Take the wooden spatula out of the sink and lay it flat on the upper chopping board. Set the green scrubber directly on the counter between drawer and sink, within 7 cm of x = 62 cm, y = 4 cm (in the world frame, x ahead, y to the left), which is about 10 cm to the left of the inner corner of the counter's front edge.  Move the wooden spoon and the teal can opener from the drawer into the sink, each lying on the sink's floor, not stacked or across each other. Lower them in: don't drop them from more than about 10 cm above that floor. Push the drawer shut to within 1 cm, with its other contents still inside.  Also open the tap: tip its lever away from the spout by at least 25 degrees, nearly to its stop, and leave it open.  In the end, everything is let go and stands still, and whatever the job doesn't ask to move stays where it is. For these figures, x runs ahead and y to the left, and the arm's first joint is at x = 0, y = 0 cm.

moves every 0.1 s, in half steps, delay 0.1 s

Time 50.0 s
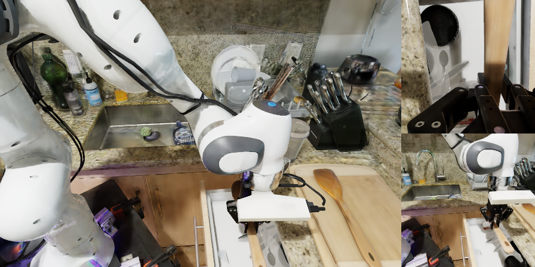C537 R533641331500599489400500498023e437508328

hold
hold
R490500527
R478500554502500500490
R468498574
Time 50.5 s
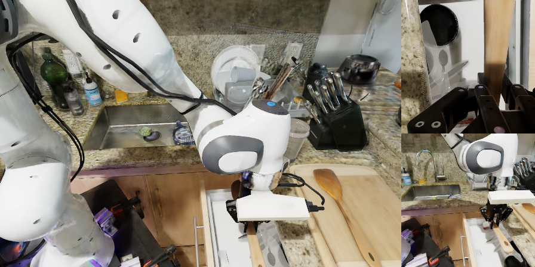C537 R533641332500599489400500499023e436507328

R461496587504498500490
R457494589
R457492589
R455492591506500500490
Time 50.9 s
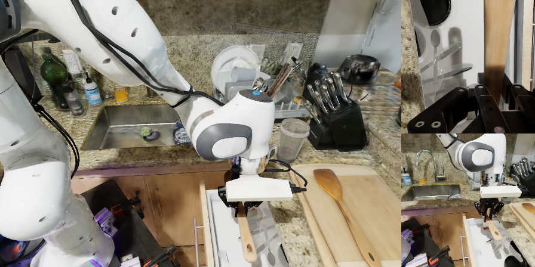C537 R527641346500599489400500497023e433507329

R455494591
R455494591506500500490
R451496593506500502490
R449496594508502503490
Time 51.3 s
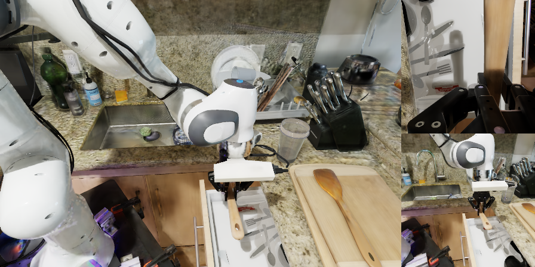C537 R521640358501599490400501495023e430506330

R449496594508502503490
R449494592508502503490
R447494592508502503490
R447494590508502503490
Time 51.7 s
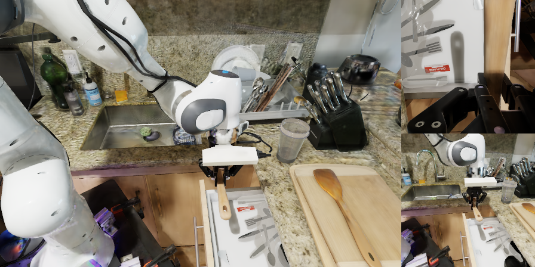C537 R514640371501600491400501495023e428506331

R443496590508502503490
R441496590508502503490
R441496588506502502490
R439496588506502502490
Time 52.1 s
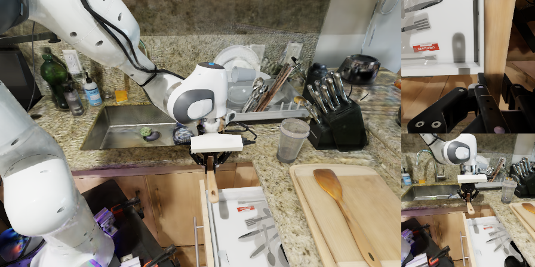C537 R506639384501600493400501494023e426506332

R439496588506502504490
R437496586508502505490
R437496586508502505490
R437496586508502505490
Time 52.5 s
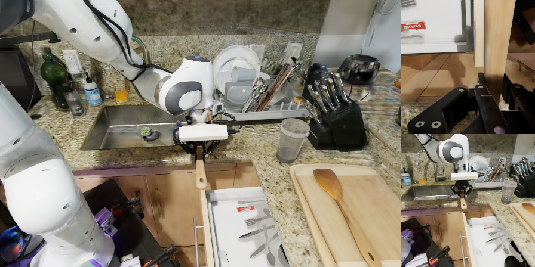C537 R498639394501600494400501493023e425506333

R437496586506502502490
R437496588506502502490
R437496590508502503490
R437496590508502505490
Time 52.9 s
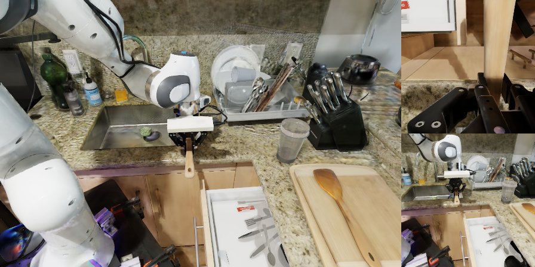C537 R489639405502600495400501493023e423506334

R437496590508500505490
R435498589508500505490
R435500589508502505490
R431504589508502505490
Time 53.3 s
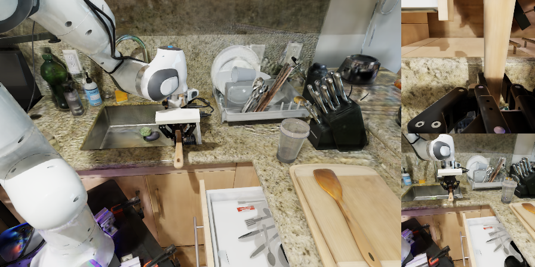C537 R479638415502600497400502492023e422506335

R431506591508502505490
R429508591508502507490
R427508591508502507490
R425508591508502507490
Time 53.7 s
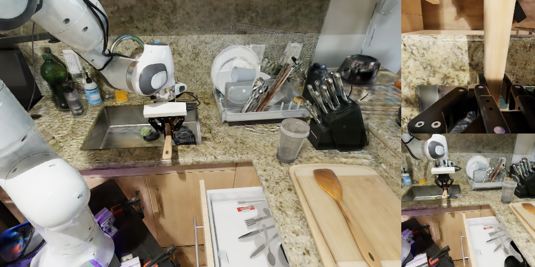C537 R467637426502600498400502491023e421506338

R425508589508502507490
R421508586508502507490
R419510586508502507490
R417510584508502507490
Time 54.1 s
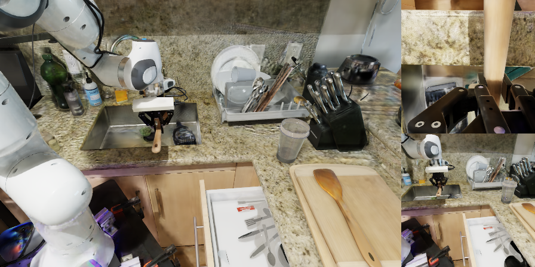C537 R455637434502600500400502490023e421507340

R415510584508500507490
R414510582508500507490
R416510582508500507490
R414510580508502507490
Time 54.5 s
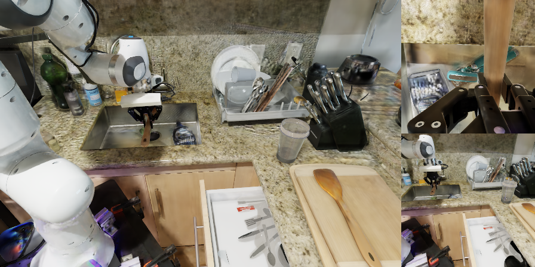C537 R443637442502600501401502489023e420507344

R414510580508502505490
R416512580508500505490
R416512580506500504490
R416512580506500504490
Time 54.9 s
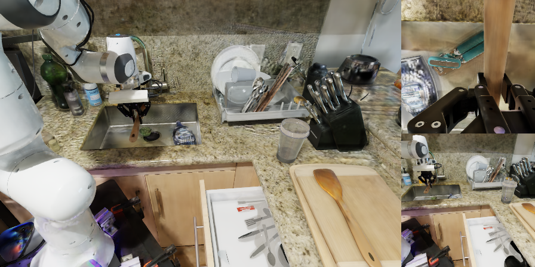C537 R432637449501600503401501490023e420508347

R416512580506500504490
R414514580506500504490
R412514582506498504490
R412516582506498504490
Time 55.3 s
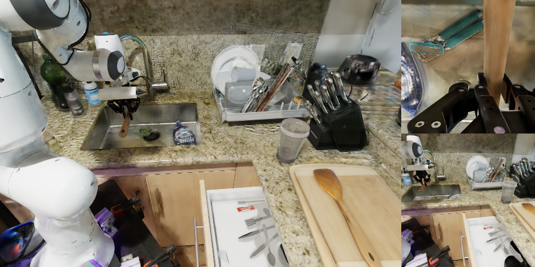C537 R418637458501600505401502489023e420510353

R414528580506498504490
R414540578506500504490
R418548576506500506490
R429570569504500506490
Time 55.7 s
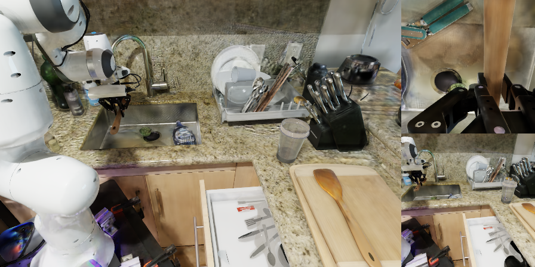C537 R407639465502600507401503488023e421513360

R439586562502500506490
R450596556502500506490
R464606547502502506490
R475612540502502506490
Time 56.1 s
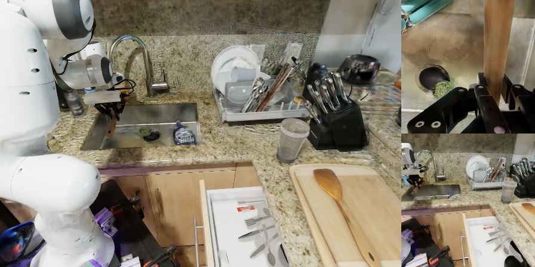C537 R400650470502600507401503487023e422518370

R483612535502502506490
R488614531502502506490
R488614527504500506490
R488614527504500504490
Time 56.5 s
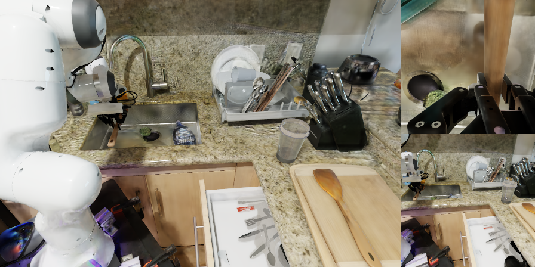C537 R399664471501600507401502487023e423525380

R488614525
R488608525
R488598525
R488586525
